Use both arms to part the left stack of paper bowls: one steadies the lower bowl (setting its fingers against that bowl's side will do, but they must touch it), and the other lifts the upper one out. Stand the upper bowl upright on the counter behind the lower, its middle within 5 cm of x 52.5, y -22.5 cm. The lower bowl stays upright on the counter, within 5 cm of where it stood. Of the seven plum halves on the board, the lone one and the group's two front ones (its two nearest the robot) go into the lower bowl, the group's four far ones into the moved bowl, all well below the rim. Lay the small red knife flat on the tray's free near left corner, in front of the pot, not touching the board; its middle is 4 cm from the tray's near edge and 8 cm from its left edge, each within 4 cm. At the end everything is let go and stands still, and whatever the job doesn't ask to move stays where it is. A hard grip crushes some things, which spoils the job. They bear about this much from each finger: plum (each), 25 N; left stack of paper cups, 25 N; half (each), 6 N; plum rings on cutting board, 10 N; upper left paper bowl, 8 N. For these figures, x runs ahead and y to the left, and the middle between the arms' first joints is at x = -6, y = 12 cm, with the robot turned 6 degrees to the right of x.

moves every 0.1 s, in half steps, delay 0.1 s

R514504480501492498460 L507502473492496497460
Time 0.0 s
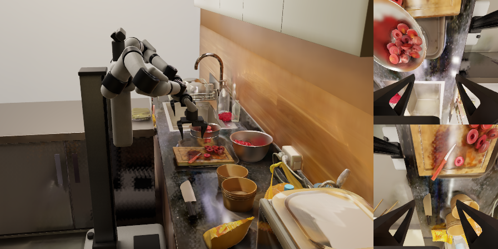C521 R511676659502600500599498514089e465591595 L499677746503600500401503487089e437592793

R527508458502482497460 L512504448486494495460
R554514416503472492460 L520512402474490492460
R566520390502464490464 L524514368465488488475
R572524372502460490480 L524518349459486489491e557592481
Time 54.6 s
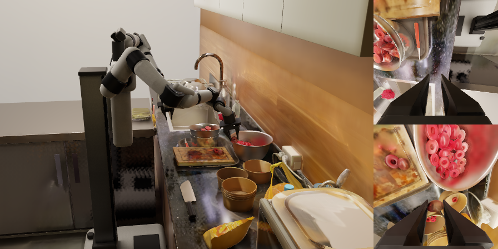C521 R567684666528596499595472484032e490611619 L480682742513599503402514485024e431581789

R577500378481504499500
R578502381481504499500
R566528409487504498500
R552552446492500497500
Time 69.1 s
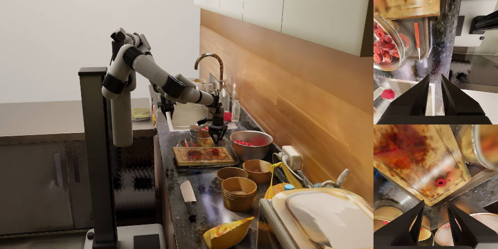C521 R544694693503600505546494589048e492605624 L480682742513599503402514485024e431581789

R486540520497496505500
R495538504
R499526502
R499522502
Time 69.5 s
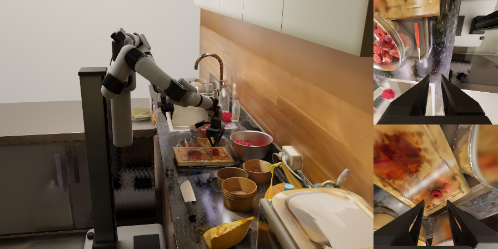C521 R541702696500600503545497589048e493610629 L480682742513599503402514485024e431581789

R499512504
R501504503
hold
hold
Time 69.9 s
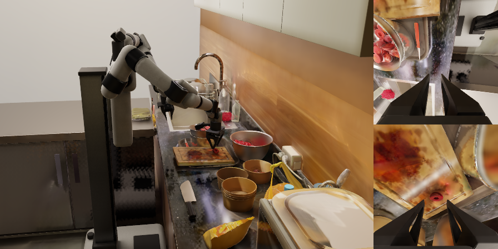C521 R541703697499600503545497589048e493612630 L480682742513599503402514485024e431581789

hold
R503512502
R503524502
R498534503
R497534505
R498522503
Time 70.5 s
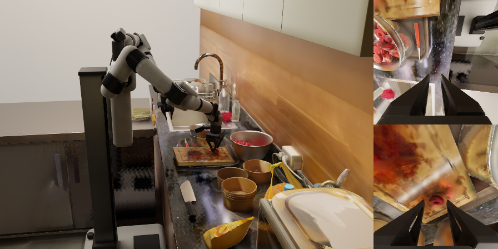C521 R541709697500600503544498590048e493614632 L480682742513599503402514485024e431581789

R501512503
R503502502500498500482
R502500501500498500482
R501498503500500500490
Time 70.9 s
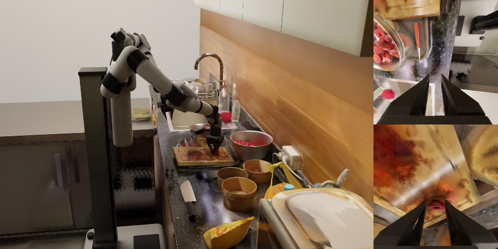C521 R541710697499600503544498590035e494615633 L480682742513599503402514485024e431581789

R502500501
R502492501
R500484500
R501466498
R501450498
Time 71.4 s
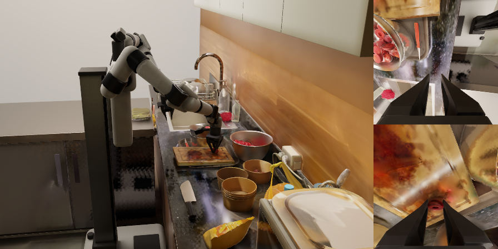C521 R540709698499600503543497590030e494615632 L480682742513599503402514485024e431581789

R506448495
R505458493
R503478495
R502490497
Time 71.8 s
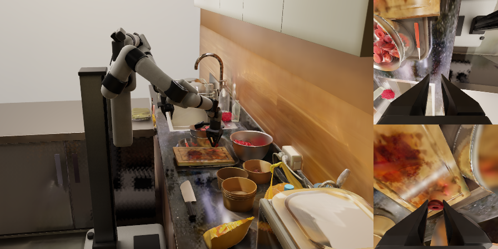C521 R541702698499600504543497590030e493611630 L480682742513599503402514485024e431581789

R502494497
R502496497
R502496497
R502494497
R501494498
R501496498
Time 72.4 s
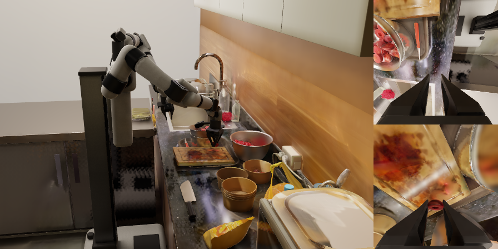C521 R541701697499600503543498590030e493610630 L480682742513599503402514485024e431581789

hold
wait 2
R510488482501508498500
R521478463501516498500
R547472428502530494500
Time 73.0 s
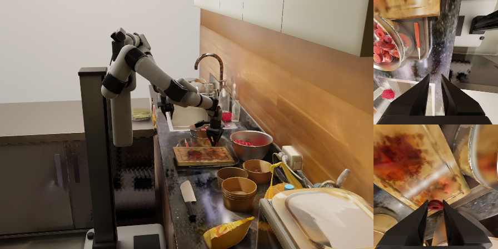C521 R541700696499600504546497589030e493609628 L480682742513599503402514485024e431581789

R564472404503540492500
R573484388503546492500
R578496384501546491500
R583504384501546491500
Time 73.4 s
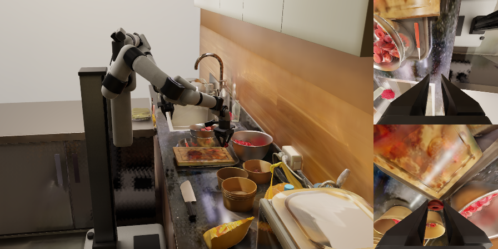C521 R556693675506600504570493571030e490606620 L480682742513599503402514485024e431581789

R578512388503546495500
R579514389503548495500
R581514393502546494500
R571528415502540494500
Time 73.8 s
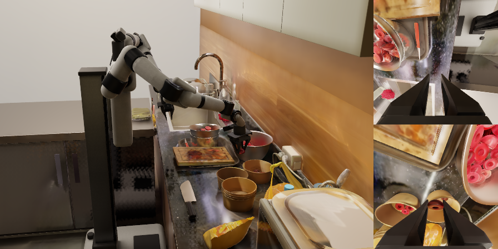C521 R571693655511599503587489547030e490607619 L480682742513599503402514485024e431581789

R557544442503534495500
R530562474503518499500
R513568492
R503558507
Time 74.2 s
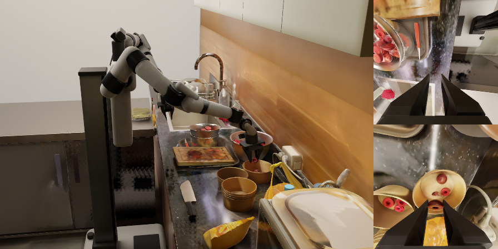C521 R583699642515599501595485528030e493613626 L480682742513599503402514485024e431581789

R499548512
R499536509
R497530505
R495522504500498500511
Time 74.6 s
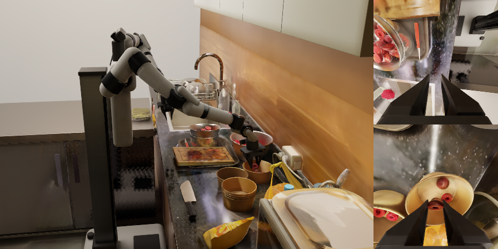C521 R584706642515599501595486528030e495617632 L480682742513599503402514485024e431581789

R495514504500498500511
R496510499500498500507
R496510499
R496510499
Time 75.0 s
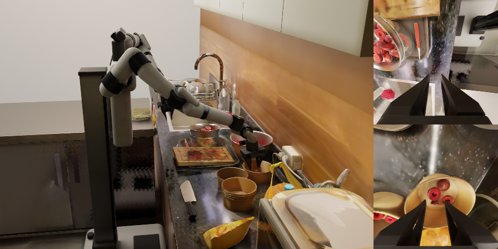C521 R584707643515599502595485529040e495618632 L480682742513599503402514485024e431581789

R496510499
R497508498
R498506499
R497504501
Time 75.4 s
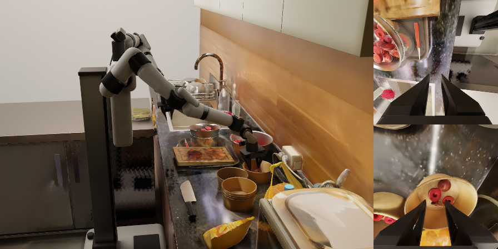C521 R583708642515599501595486529040e495618632 L480682742513599503402514485024e431581789

R499500504
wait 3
R500470500
R497444501
R500408493
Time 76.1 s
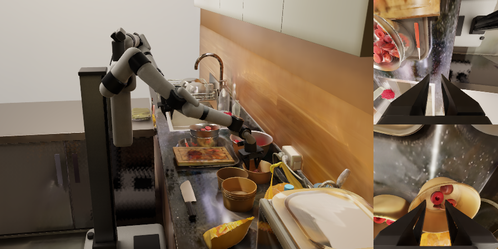C521 R581708645513599503594487530040e494617630 L480682742513599503402514485024e431581789

R503386482
R463400487497506501500
R425426496497508505500
R386454503497508508500
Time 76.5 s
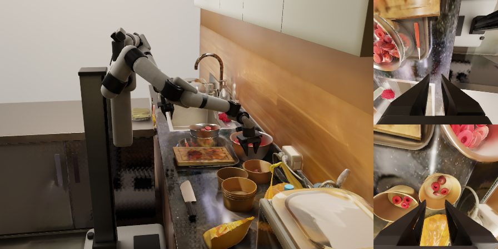C521 R574688647514599503595486528040e488603617 L480682742513599503402514485024e431581789

R367470502498510510500
R359474507499510509500
R365468509498512506500
R373470511497510505500
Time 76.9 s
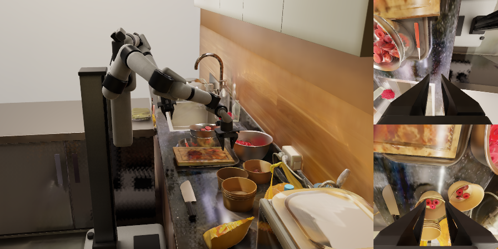C521 R548685649506600502597494523040e479593606 L480682742513599503402514485024e431581789

R381474510498510506500
R407478508499508504500
R429482504499506502500
R453486501497504501500
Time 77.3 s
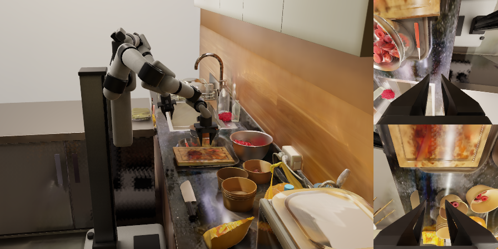C521 R525681653502600501598498518040e470586601 L480682742513599503402514485024e431581789

R462490503499504502500
R476492500
R480492501
R490494498
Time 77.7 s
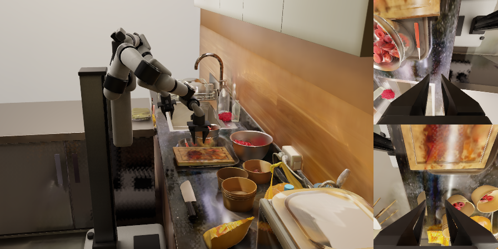C521 R518680653501600500599499516040e467584599 L480682742513599503402514485024e431581789

R498496499
R502496497
hold
hold
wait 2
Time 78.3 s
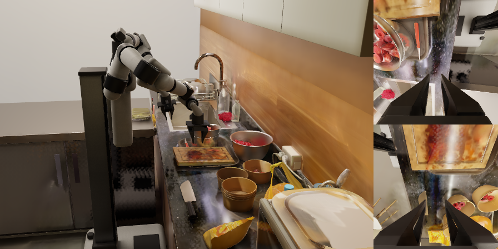C521 R517680653501600500599499516040e467584599 L480682742513599503402514485024e431581789

hold
hold
hold
hold
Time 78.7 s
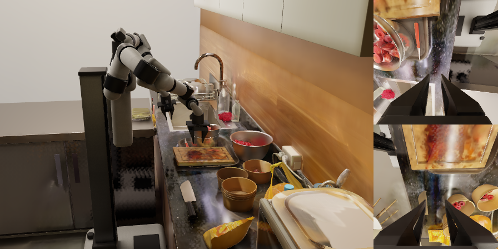C521 R518679653501600500599499516040e467584599 L480682742513599503402514485024e431581789

hold
hold
hold
hold
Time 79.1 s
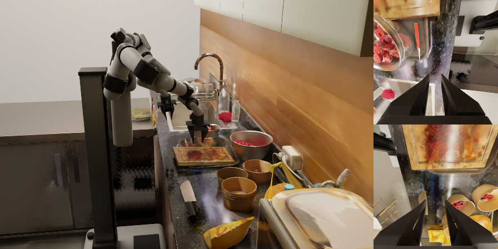C521 R517679653501600500599499516040e467584599 L480682742513599503402514485024e431581789

hold
hold
hold
hold
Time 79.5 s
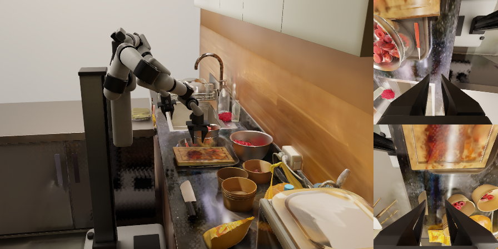C521 R517679653501600500599499516040e467584599 L480682742513599503402514485024e431581789

done
